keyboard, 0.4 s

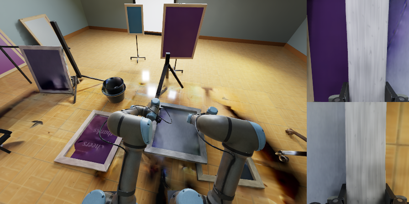R 478 1027 619, 0 100 0, 99 0 -17, 51. L 27 1021 706, 1 100 0, 98 0 -20, 51. Camera 1145, 1 71 70, 100 -2 0

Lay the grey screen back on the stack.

R> a22 w7 x40 L> a22 w10 x41
